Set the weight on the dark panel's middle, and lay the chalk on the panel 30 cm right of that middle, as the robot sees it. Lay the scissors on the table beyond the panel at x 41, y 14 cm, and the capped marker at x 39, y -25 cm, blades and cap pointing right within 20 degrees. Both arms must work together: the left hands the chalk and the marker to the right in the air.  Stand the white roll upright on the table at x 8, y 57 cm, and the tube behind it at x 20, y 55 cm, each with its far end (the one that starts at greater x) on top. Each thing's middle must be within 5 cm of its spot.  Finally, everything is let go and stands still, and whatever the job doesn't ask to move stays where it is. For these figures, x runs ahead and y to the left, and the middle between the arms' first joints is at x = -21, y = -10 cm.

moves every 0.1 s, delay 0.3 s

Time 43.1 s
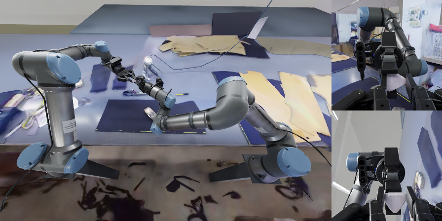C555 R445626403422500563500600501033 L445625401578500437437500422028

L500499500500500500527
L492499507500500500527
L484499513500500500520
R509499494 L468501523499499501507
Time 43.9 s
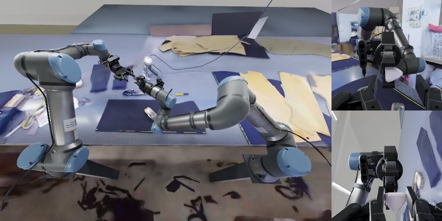C555 R447626402422501563500600499033 L438625406578500437437499422055

R563528481482499477490 L429509503494487517508
R567530482480499475490 L428510500494487517500
R567531483481499475490 L428511500494487517500
R568530482481499474490 L428511499494486517500
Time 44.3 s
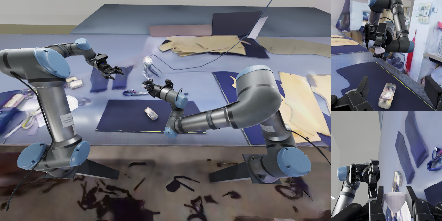C555 R465633395424524561519597486033 L415628412584509447448486416076

R568531482481499474490 L429511499494486518500
R568530482480499475490 L428510499494486518500
R568531481480500475490 L428511500493487518500
R568531482480500475490 L428511500493487517500
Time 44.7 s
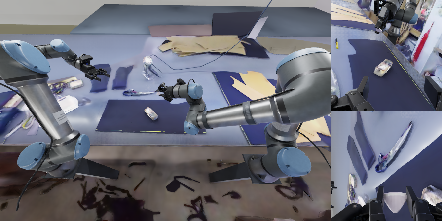C555 R490645388438561549549579464033 L388633412588524460468470410076

R567530482481499475490 L428512500493487517500
R563529483482499476490 L428511499494486517500
R559526484483499478490 L428511499494486518500
R551528486485499481490 L428511499494486518500
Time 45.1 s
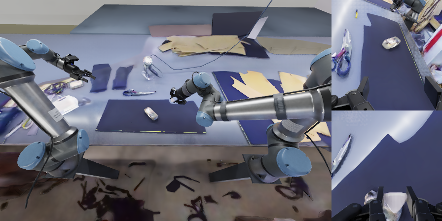C555 R515656381463588529571547447033 L361637412587542472492457410076

R545530488487499483490 L428511499493486518500
R532535492491499488490 L427511499493486517500
R524538494494500491490 L427511500494487517500
R513537497496500495490 L426511500494487518500
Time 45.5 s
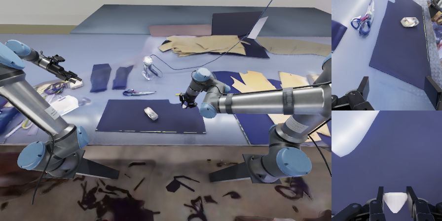C555 R535665376486598510579517442033 L338641412580557482515452414076

R508535497497500497490 L427512499493487518500
R503529499 L427511499493486518500
R502526499 L427512499494486517500
R500519500 L426512499494486517500
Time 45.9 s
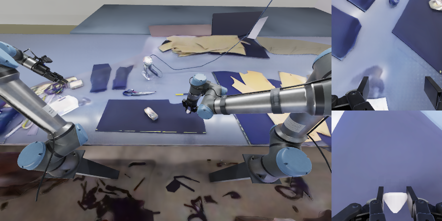C555 R544678373499600501581501441033 L311646412568572489540451423076

R501515500 L426512499493486517500
R500508500 L427511499493486518500
R501504500 L427511499493486518500
R500502500500500499522 L426511499494487518500
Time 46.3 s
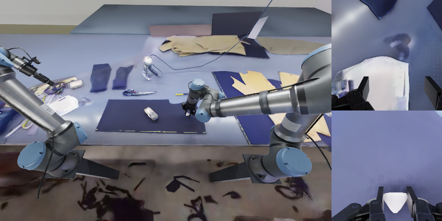C555 R545688373499600500581500441033 L281651412550587494566458438076

R500501500500500499522 L426511499494487517500
R500491500500500500522 L426511498494487517500
R499481500500500500514 L427511498493486517500
R499464500 L426512498493486518500
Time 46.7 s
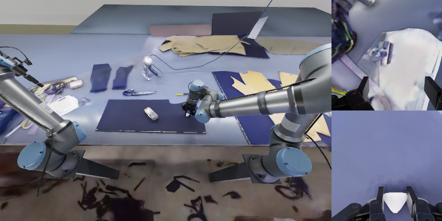C555 R545689373500600499581500441033 L258655412532594493582469452076

R499454501 L427511498493486518500
R499452501 L426511498494486517500
R499457501 L427511498494486517500
R500468500 L430511498494487517500
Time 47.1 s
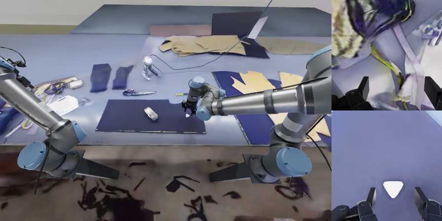C555 R545681373500600499581499441054 L227660411509599488595488472076

R500476500 L433510498494488516500
R500488500 L443508498495490513500
R499494501 L452507498496491511500
L467505498497494508500
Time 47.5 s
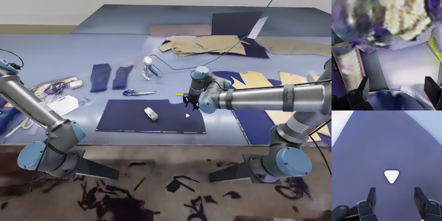C555 R545667373500600499581499441054 L201664411490597480599508489076

L474504499497495506500
L487502499498498503500
L494501499
hold
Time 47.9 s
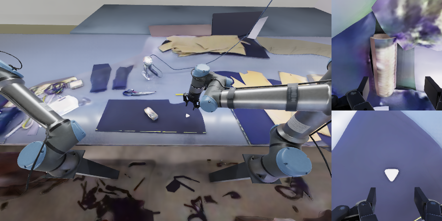C555 R545665373500600499581500441054 L185666411480594474598521498076

L500498500
L500498500
L500498500
L500498500
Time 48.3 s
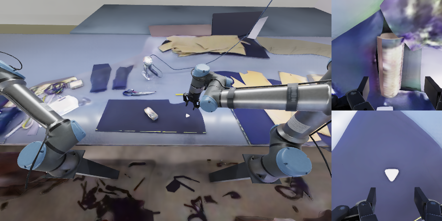C555 R545664373500600499581500441054 L182667411478594472597522499076

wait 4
L496509496
L493517493
L489528490501501500500
L489535489
L490535489
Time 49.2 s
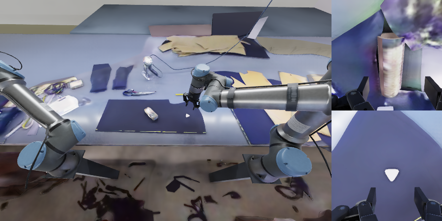C555 R545664373500600500581500441054 L182667410478594472597523499076

L492532490
L494527492
L495524493
L497517495
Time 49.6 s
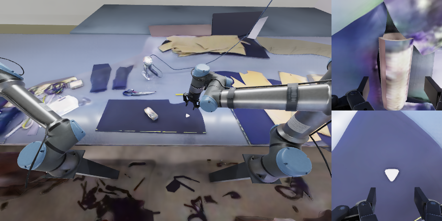C555 R545664373500600500581500441054 L178678407478594473597523498076

L498512496
L499508498
L499507498
L499505499499500500460
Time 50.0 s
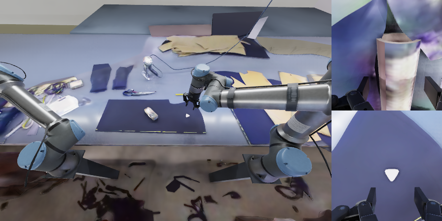C555 R545664373500600500581500441054 L176685404478594473597523498076

L500504499499500500460
L500503499500500500460
L500503500500500499460
L500502500500500499460
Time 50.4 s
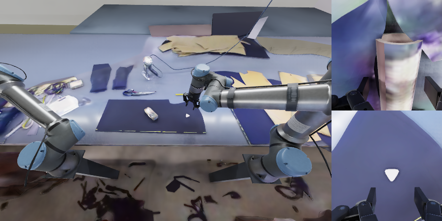C555 R545664373500600500581500441054 L176686404478594473597523498075

L500502500500500499460
L500502499500500500460
L500502499
L500502499
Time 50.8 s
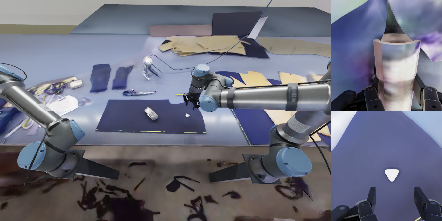C555 R545664373500600500581500441054 L176686404478594473597523498046

L501502499
L501492499
L501481499
L501461500
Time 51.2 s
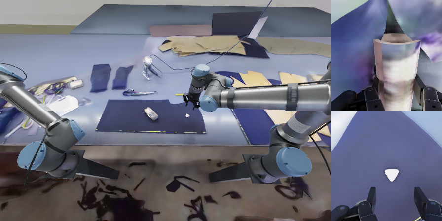C555 R545664373500600500581500441054 L176686404477594473597523498046

L500447501
L515440499504503497490
L530440498507506494490
L552455495512511489490
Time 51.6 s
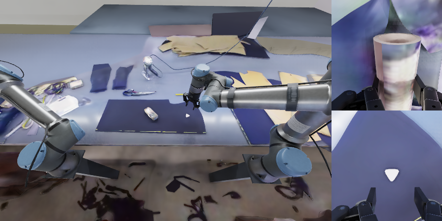C555 R545664373500600500581500441054 L176678404478594473597522498046

L562473494513513487490
L571489492515515485490
L571493493516515485490
L572495492516515485490
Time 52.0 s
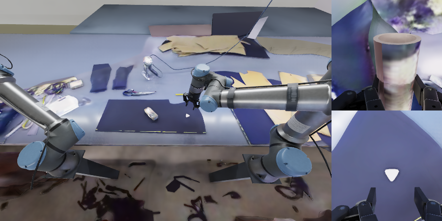C555 R545664373500600500581500441054 L190660403485598484599513491046

L572495493516515485490
L572496493516515485490
L572496493516515485490
L572496492516515485490
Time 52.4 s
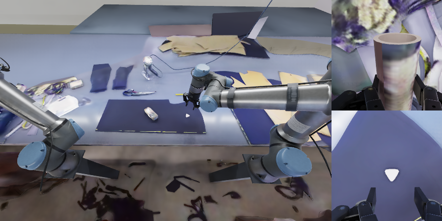C555 R545664373500600500581500441054 L216658400504600505596498472046

L572496492515515485490
L572496492516515485490
L573496492516515485490
L573496492516515484490
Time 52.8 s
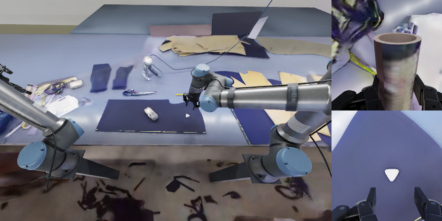C555 R545664373500600500581500441054 L244657397526594522587487453046

L572496492515515484490
L572496492515515485490
L572495492516515485490
L572496492516515485490
